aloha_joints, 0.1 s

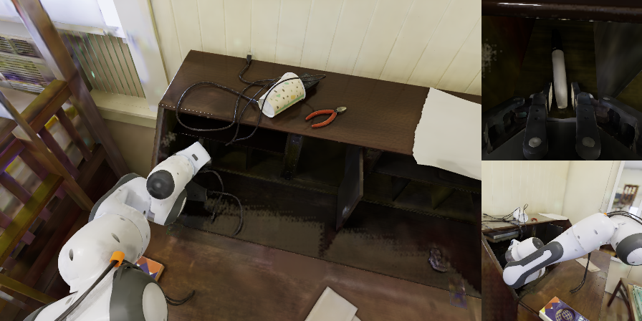R joints 31 67 -19 -73 43 187 -14, 867 180 21, 77 2 -64, 2 -100 0, 28. Camera 265 -81 866, 58 11 -81, 19 -98 0
[0.536, 1.176, -0.337, -1.268, 0.751, 3.272, -0.253, 0.31]

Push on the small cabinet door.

[0.531, 1.130, -0.309, -1.326, 0.749, 3.292, -0.278, 0.32]
